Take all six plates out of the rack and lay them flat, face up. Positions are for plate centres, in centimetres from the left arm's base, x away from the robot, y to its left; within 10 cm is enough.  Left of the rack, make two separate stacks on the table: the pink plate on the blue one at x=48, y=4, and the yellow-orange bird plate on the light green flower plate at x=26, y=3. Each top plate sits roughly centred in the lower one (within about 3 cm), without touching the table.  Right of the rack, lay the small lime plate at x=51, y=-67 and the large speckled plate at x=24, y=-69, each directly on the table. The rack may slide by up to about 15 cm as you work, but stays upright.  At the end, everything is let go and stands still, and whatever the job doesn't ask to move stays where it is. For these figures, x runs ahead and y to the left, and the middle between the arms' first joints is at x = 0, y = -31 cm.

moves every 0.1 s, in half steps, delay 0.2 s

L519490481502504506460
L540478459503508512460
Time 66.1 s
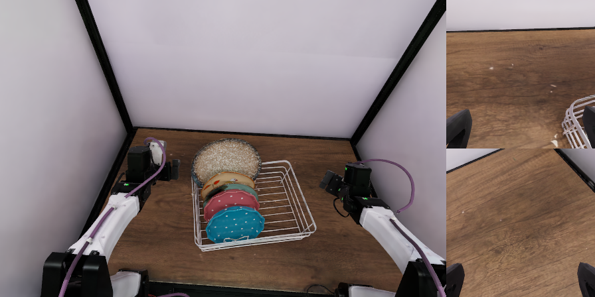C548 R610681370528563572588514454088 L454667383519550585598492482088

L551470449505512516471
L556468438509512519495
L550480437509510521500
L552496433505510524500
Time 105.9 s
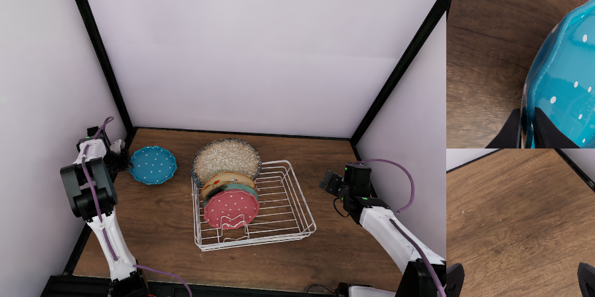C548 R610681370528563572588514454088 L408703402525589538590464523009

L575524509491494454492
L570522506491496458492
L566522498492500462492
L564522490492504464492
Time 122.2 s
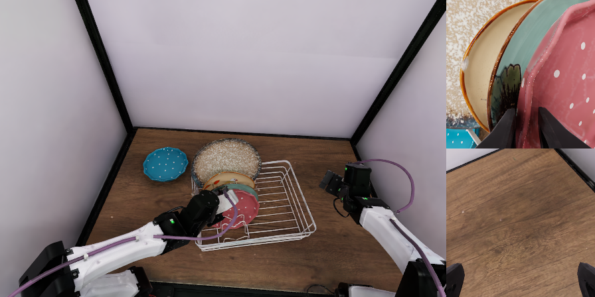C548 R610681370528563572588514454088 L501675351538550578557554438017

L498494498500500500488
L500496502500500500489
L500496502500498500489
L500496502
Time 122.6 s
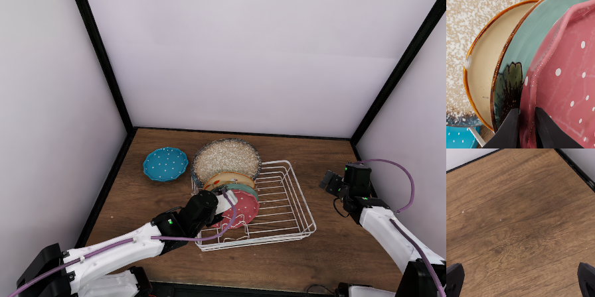C548 R610681370528563572588514454088 L500674351538550578556554438012

hold
L500496502
L500496504
L500498504
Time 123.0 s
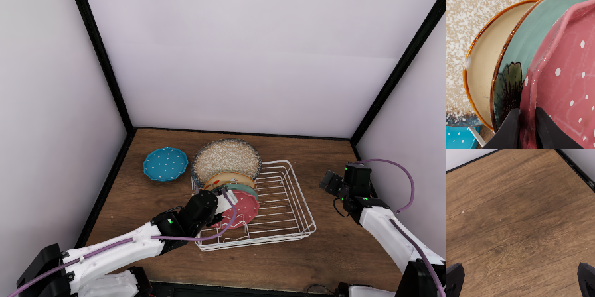C548 R610681370528563572588514454088 L500674350538550578556554437011

L500498504
L500498504
L500498504
L500498504
L500498504
L500498504
L500498504
L500498504
L500498502502500498514
L500498502502500498510
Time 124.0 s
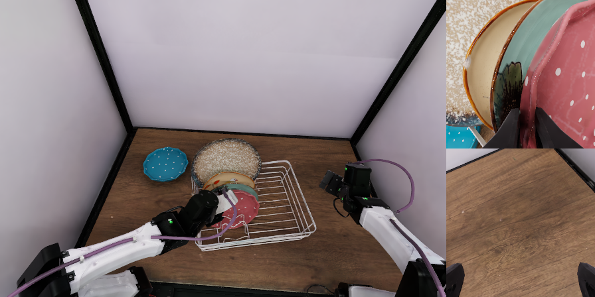C548 R610681370528563572588514454088 L500674350538551578556554438011

L500498502502500498509
L502502496
L504506494
L504508494496506502500
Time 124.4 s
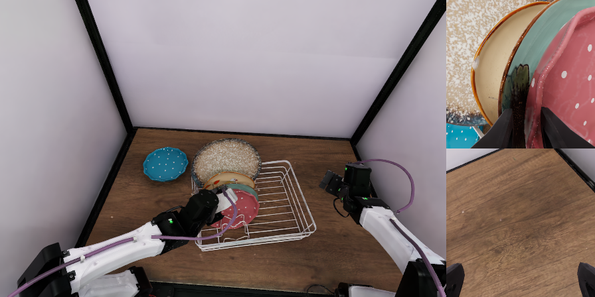C548 R610681370528563572588514454088 L500673352536548580558555440021

L502508494496506502500
L506504494497506508500
L510502493495508514500
L510498495495508518500
L512496497495508522500
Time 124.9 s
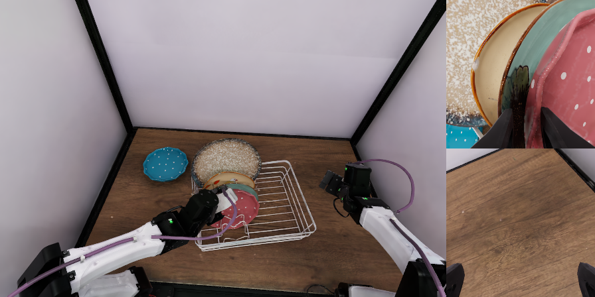C548 R610681370528563572588514454088 L500673352537549579558555440021

L508502496495508518500
L502506494497506516500
L496510494497504512500
L496510494497502510500
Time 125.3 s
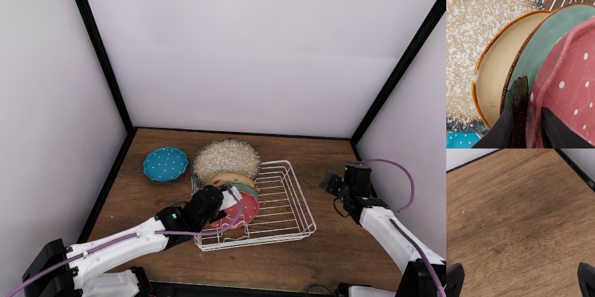C548 R610681370528563572588514454088 L502671352536551578554557438021

L498508494497502508500
L498506496498502508500
L500504496498502506500
hold
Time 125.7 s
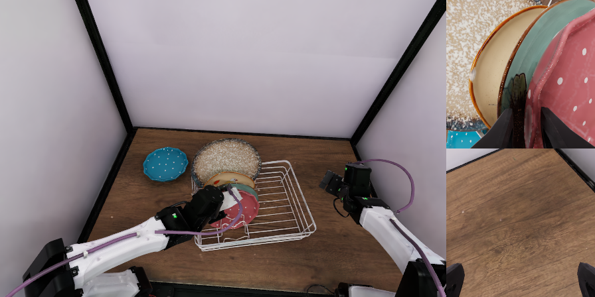C548 R610681370528563572588514454088 L502672352535553577552558437021

hold
hold
L498500500500500500479
L500498500500500500479
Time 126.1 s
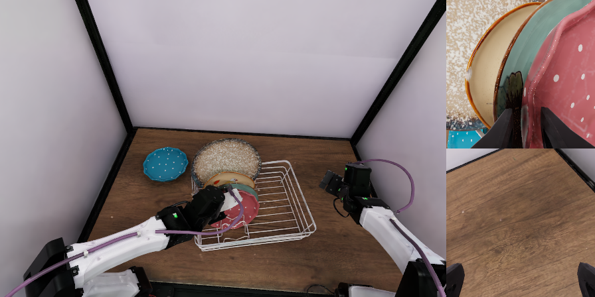C548 R610681370528563572588514454088 L502672351535554577550558436021

L500498502500500500490
L500498502500498496493
L500498502500498496493
L500498502500498496493
